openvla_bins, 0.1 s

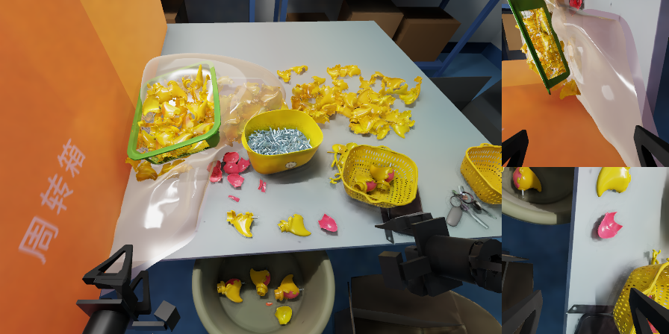R 256 148 417, -29 18 94, -15 -98 14, 71. L -222 187 425, 0 -59 81, 0 81 59, 89. Camera 537, 1 -58 -82

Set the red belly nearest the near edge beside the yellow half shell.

done
